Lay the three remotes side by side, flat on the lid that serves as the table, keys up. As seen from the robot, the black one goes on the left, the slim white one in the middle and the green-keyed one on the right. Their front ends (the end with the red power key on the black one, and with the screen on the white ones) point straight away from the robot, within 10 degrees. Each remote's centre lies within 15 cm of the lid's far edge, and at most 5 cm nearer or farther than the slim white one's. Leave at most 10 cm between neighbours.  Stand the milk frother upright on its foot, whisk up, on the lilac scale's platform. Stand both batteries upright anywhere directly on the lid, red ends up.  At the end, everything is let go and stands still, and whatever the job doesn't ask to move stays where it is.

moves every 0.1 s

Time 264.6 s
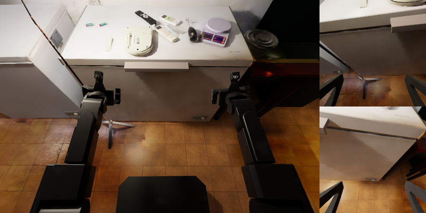C560 R576631348510554583599484499099e580605231 L440630350492553584599515500099e432606233

R501490504501500501500 L498490503500500499500
R499482506501500503500 L496479507501500497500
R502462514503500505500 L492462514503500495500
R505447521505500505500 L486446520505499495500
R508438525506500505500 L483436524507499496500
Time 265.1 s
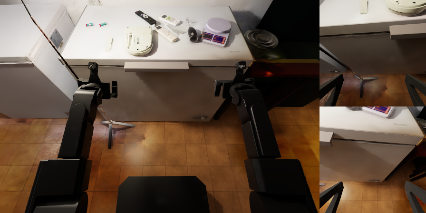C560 R576619353505555583600491500099e581604236 L438620354496556583600509499099e430605237

R507439523506500506500 L485437522506499495500
R506447519506500505500 L487446519505499495500
R504455516504500504500 L489452516505500495500
R503467512503500503500 L491464512504500496500
R503472510503500502500 L491471509504499498500
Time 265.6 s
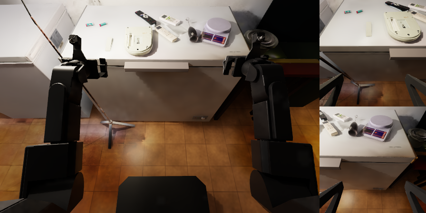C560 R578599361501550586600498500099e583602245 L434601361500552585600502499099e427602246

R502485504 L495482505503499498500
R501492502 L497488503
R500497501 L497491502
R500497500 L498492502
R501497501 L498491502
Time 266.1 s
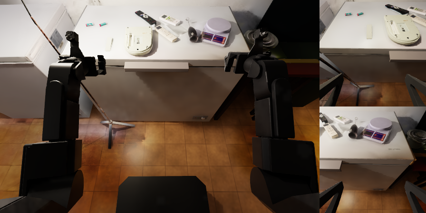C560 R578596361501550587600499500099e584601247 L433599361500551586600501499099e427602247

R500497501 L498493502
R501498501 L499495501
R500498500 L499498500
hold
B505500501
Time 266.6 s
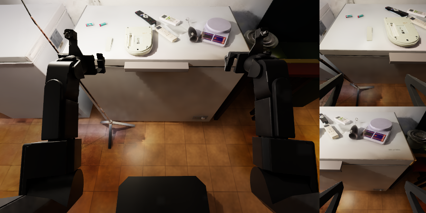C560 R578596361501550587600499500099e584601247 L433597362500550586600501499099e426601248

B510500501
B515500500
B519500500
B520500500
B520499500
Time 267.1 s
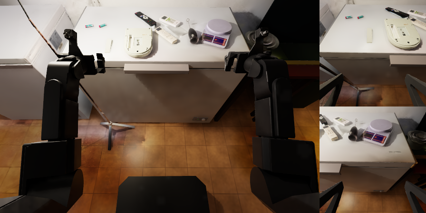C559 R578595363501550587600499500099e584600249 L433597363500550586600501499099e426601249

B520499500
B520499500
B520499499
B520499499
B520499500
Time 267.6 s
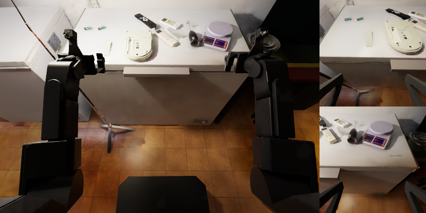C559 R581596364500550587600499500099e587601250 L436597364500550586600501500099e430601249

B520499500
B520499500
B520498500
B520498500
B520498500
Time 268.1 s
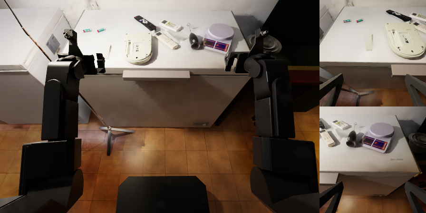C560 R578595361500550587600499501099e584601247 L433597360500550586600501500099e427601246

B521498500
B521498499
B521498499
B520498500
B520498500
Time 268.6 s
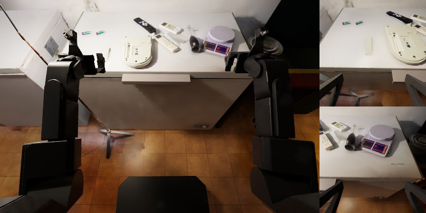C559 R574596362500550587600499500099e581601248 L429597362500550586600501500099e423601247

B520499500
B520499500
B520499500
B520498499
B520498499
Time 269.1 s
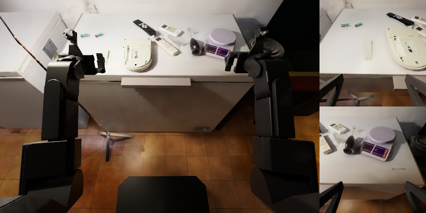C560 R577596363500550587600499501099e583601249 L432597362500550586600501500099e426601248

B520498500
B520498500
B520498500
B520498500
B520499500
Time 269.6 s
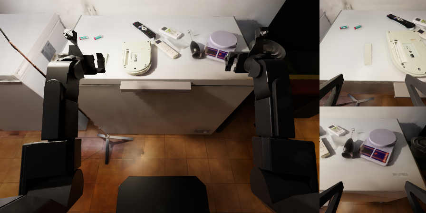C559 R579598362499550587600499502099e587603248 L434599359498550586600501502099e430603245

B520499499
B521499499
B521498500
B521498500
B520498500
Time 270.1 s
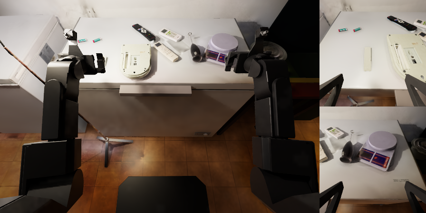C559 R578596365499550587600499501099e586601251 L433597363499550586600500501099e428601248

B520498499
B520498499
B520498500
B520498500
B520499499
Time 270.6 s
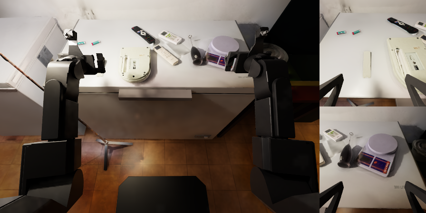C559 R577596365501550587600499500099e583601251 L432597365500550586600500499099e426601251

B520499499
B520499500
B520498500
B520498499
B520498500
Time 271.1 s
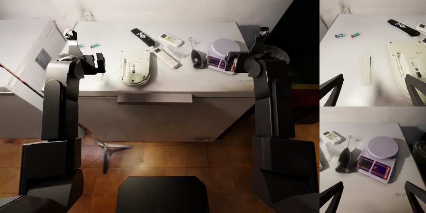C559 R577598359500550587600499501099e584603245 L432599358499550586600500501099e427603243

B521498500
B521498499
B521498499
B520498500
B520499499
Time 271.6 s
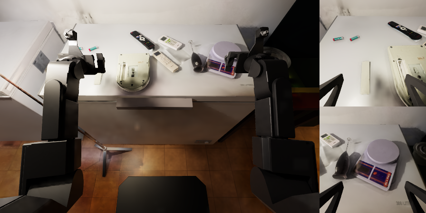C560 R574599360499550587600499501099e581604246 L429600358499550586600500501099e424604243

B520499499
B520499499
B520498500
B520498500
B520498499
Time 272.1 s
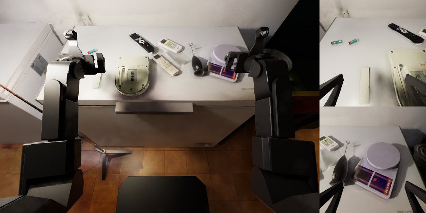C559 R576592368500550587600499501099e583597253 L431593366499550586600500500099e426597252

B520498500
B520498500
B520498499
B520498499
B520499500
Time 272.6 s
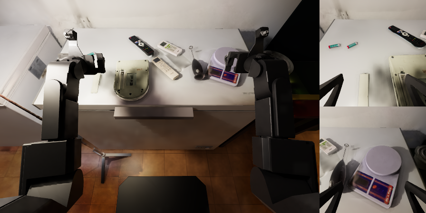C560 R578596360499550587600499501099e585601245 L433597358499550586600500501099e428601243

B520499500
B520499499
B521498499
B521498500
B521498500
